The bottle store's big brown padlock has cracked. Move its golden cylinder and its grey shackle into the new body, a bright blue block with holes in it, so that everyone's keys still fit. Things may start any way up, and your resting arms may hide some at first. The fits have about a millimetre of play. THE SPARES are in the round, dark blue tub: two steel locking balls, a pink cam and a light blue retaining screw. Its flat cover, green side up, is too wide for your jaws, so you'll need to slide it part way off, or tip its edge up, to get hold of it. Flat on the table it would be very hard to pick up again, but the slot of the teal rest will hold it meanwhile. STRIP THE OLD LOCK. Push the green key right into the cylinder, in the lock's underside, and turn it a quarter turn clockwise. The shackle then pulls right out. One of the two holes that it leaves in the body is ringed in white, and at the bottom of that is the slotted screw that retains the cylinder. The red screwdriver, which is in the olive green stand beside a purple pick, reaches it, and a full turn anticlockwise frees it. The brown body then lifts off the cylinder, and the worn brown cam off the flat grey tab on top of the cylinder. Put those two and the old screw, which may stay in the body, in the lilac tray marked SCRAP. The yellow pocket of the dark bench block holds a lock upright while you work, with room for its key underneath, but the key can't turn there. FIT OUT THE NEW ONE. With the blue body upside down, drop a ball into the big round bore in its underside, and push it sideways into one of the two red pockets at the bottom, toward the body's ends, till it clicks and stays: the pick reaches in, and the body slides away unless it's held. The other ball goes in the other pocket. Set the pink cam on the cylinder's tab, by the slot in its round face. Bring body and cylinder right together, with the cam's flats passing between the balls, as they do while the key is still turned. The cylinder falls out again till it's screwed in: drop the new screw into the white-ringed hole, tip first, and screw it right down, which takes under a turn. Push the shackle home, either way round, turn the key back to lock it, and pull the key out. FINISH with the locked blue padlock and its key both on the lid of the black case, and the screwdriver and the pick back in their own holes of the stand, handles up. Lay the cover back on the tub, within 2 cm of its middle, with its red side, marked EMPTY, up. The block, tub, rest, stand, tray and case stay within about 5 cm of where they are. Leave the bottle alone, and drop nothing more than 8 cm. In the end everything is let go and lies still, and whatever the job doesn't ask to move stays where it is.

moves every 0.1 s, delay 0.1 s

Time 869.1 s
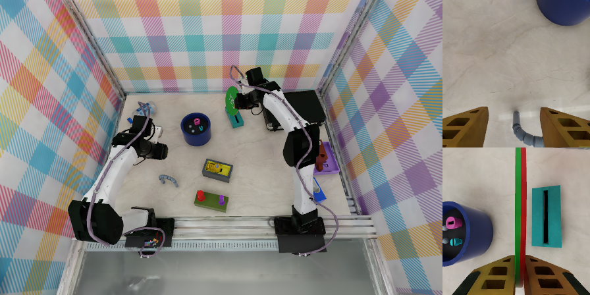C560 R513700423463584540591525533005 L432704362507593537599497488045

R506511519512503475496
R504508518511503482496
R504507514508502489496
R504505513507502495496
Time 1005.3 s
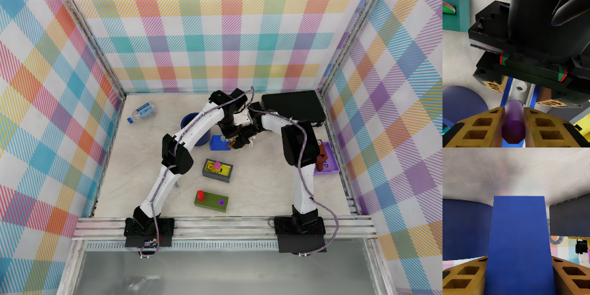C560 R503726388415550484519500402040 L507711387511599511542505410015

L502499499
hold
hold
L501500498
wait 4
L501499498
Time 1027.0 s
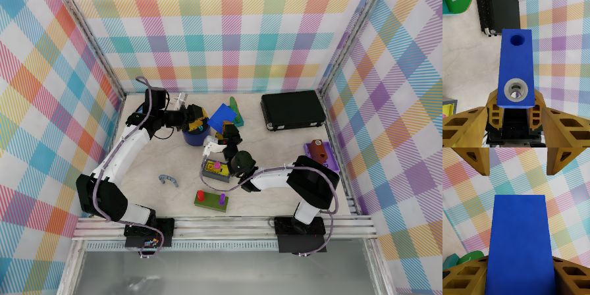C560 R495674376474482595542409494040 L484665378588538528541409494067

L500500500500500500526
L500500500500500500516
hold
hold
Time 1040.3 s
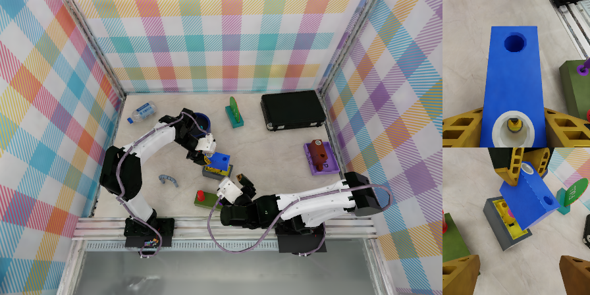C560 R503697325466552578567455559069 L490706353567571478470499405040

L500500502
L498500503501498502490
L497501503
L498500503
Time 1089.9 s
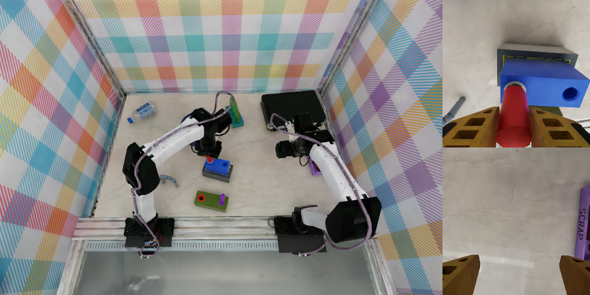C560 R565703365496594534599499515069 L487707357502600501591499459025

L500505500498582503500
L500505500498582504500
L499505500498582504500
L499505500498582504500
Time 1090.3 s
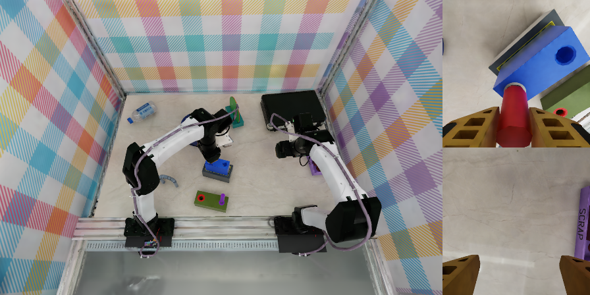C560 R565703365496594534599499515069 L487707355501600500536499407025

L499505500498582504500
L499505499498582504500
L499505500498582504500
L499505500499582504500
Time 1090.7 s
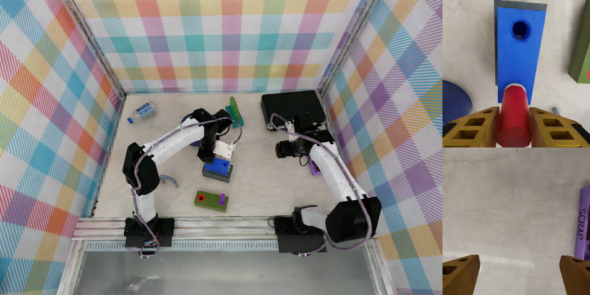C560 R565703365496594534599499515069 L485708354499600499460498408025

L499505500499582504500
L499505500499560504500
L499504500499538503500
L498504501500520503500
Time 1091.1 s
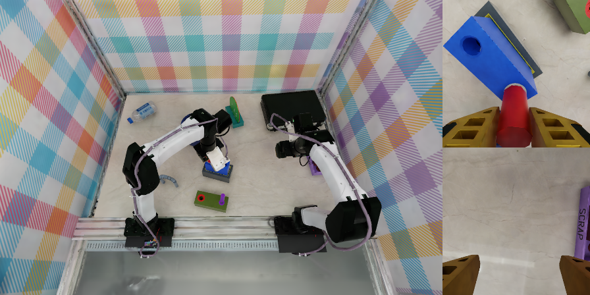C560 R565703365496594534599499515069 L484708354497600500414497449025

L498504501500511503500
L499504500500506502500
L499504500500503502500
L499504500
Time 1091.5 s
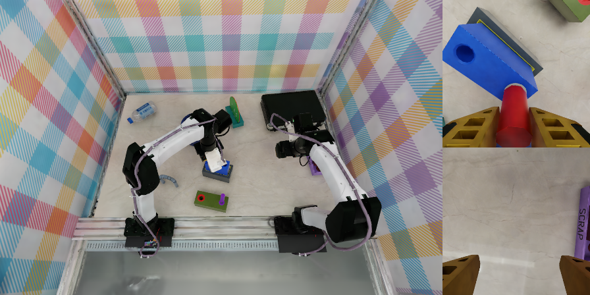C560 R565703365496594534599499515069 L484708354497600500410497457025

L499504500
L499504500
L499504500
L499504500
L499504500
L499504500
L499504500499500502522
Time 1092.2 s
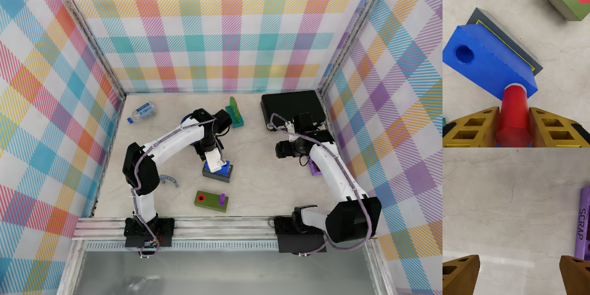C560 R565703365496594534599499515069 L484708354497600500409497458025

L499504500499500502522
L500502501500499501513
hold
L501498501
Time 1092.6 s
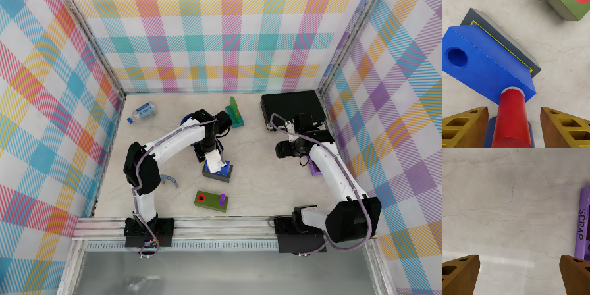C560 R565703365496594534599499515069 L483709354495600499409495458045

L501498501
L501498501501476499500
L501498501502454499500
L501498501502436499500
L501498501502427499500
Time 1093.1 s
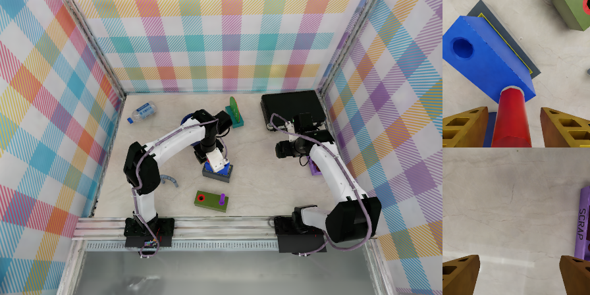C560 R565703365496594534599499515069 L484709354495600499426495433045

L501498501502422498500
L501498501502419498500
L502497501502418498500
L502497501502417498500
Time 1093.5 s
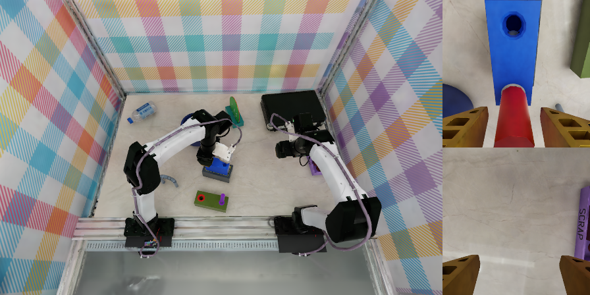C560 R565703365496594534599499515069 L485709355497600498491498400045

L502497501502417498500
L502497501502417498500
L502497501503417498500
L502497501502417498500
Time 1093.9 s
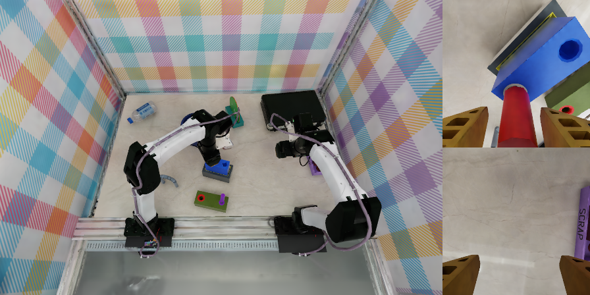C560 R565703365496594534599499515069 L486710356499600499564500423045

L502497501502417498500
L502497501502417498500
L502497501502417498500
L502497501502416498500
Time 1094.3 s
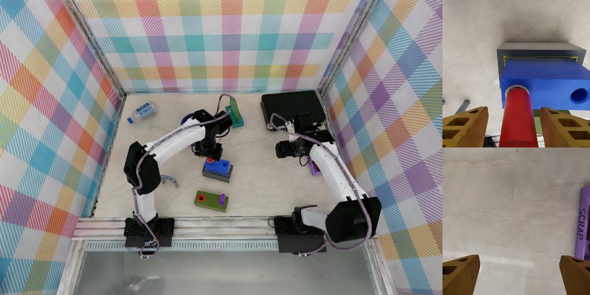C560 R565703365496594534599499515069 L486710357499600501600501490045

L502497501502439498500
L502497501501461498500
L501497501501480499500
L501497501500489499500
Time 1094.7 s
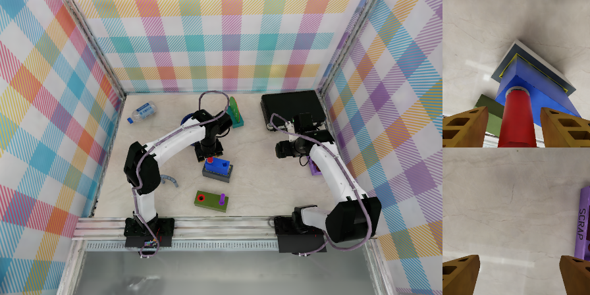C560 R565703365496594534599499515069 L485710358499600502593500537045

L501497501500494499500
L501497501500496499500
L502497501
L502497501
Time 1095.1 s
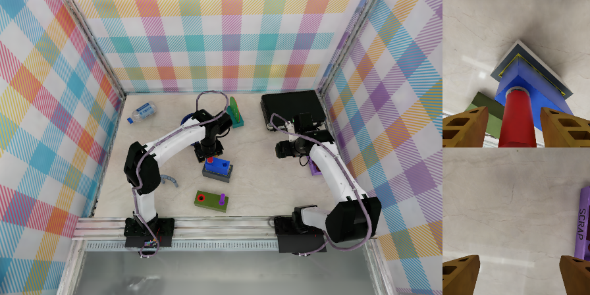C560 R565703365496594534599499515069 L485710358499600502591500542045

L502497501
L501498500
hold
hold
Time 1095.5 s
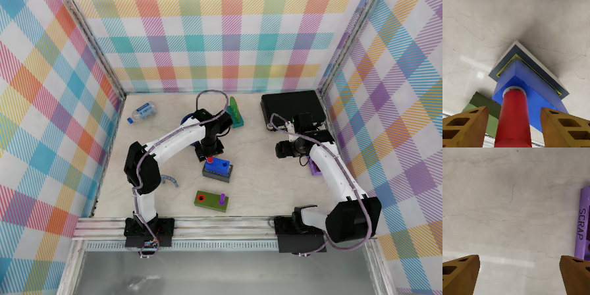C560 R565703365496594534599499515069 L485709358500600503591499542045

hold
hold
hold
L500500499500500500495
L500500500500500500495
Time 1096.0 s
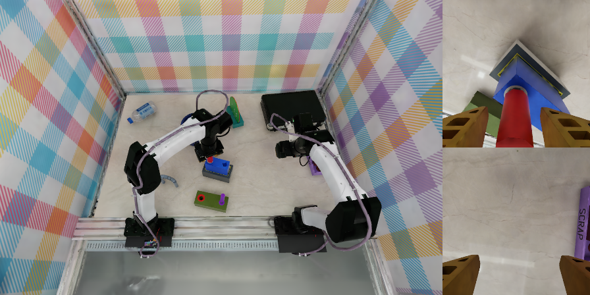C560 R565703365496594534599499515069 L485709358499600503591500542044

L500500500500500500492
L500500500500500500492
L500500500500500500492
L500500500500500500492
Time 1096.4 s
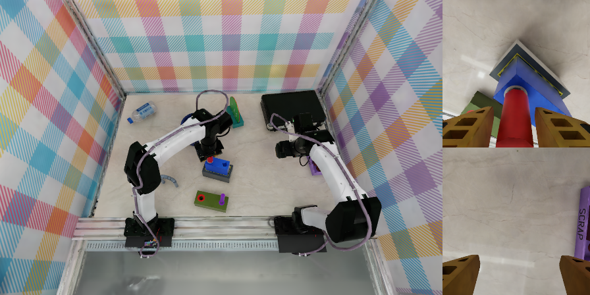C560 R565703365496594534599499515069 L485709358499600503591500542033

L500500500500500500492
L500500500500500500492
L500500500500500500492
L500500500500500500492
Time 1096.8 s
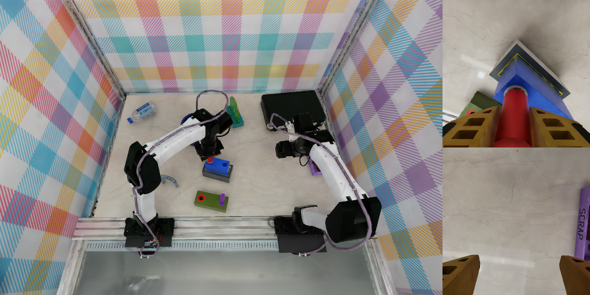C560 R565703365496594534599499515069 L485709358499600502591499542025

L500500500500500500495
L500500500500500500495
L500501500500500500506
L500503500
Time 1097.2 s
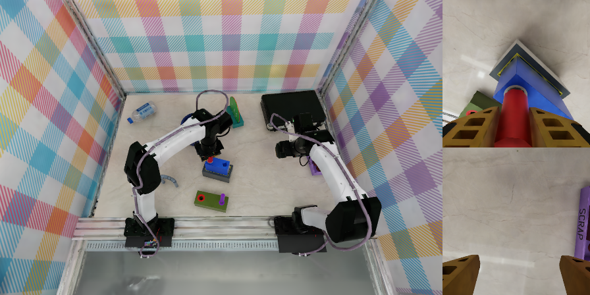C560 R565703365496594534599499515069 L485709358499600502591499542025

L500503500500523500500
L500503500499545500500
L500503500499564501500
L500503500499574501500
L500504500499579501500
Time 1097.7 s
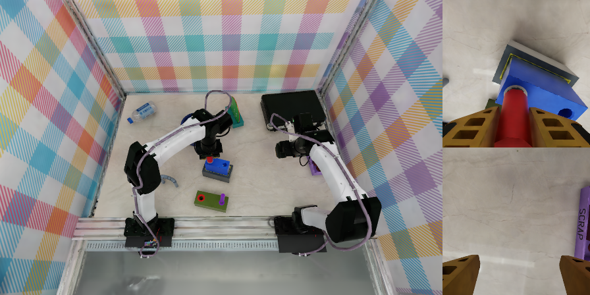C560 R565703365496594534599499515069 L486709358500600502600500497025

L499504500498581501500
L497504498498583502500
L497504498498587503500
L497504498498588503500
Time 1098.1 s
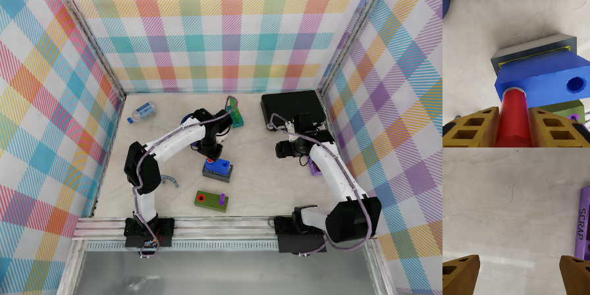C560 R565703365496594534599499515069 L487709357501600500573499432026

L497505498498589503500
L496505498499587503500
L496505498499588503500
L496505498499589504500
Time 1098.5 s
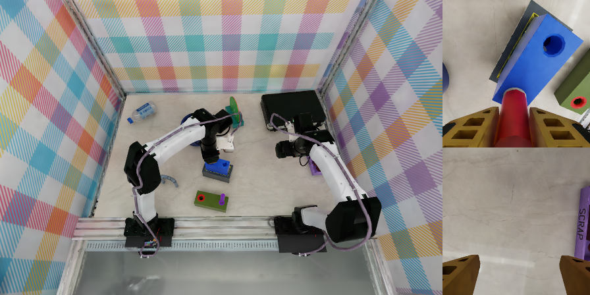C560 R565703365496594534599499515069 L487709355500600498504498400026

L496505499500589504500
L496505499500588503500
L496506500500588503500
L496506500501567503500
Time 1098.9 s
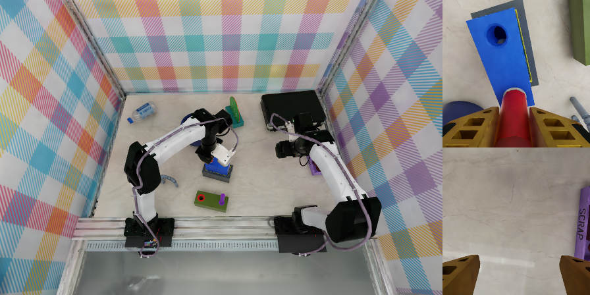C560 R565703365496594534599499515069 L485709354498600497433496426026

L497506500501545503500
L497505501501525502500
L497505500501514502500
L497505500501510502500
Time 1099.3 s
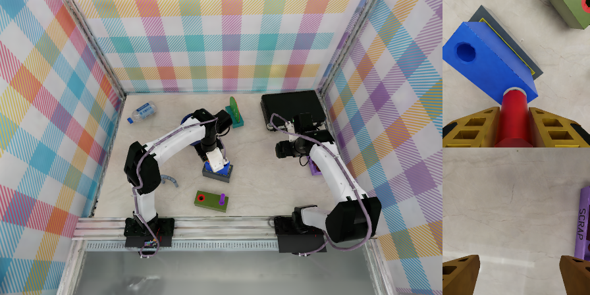C560 R565703365496594534599499515069 L484709354496600498413496451024

L497505500501508502500
L498505500501507501500
L498505500501505501500
L498505499501503501500
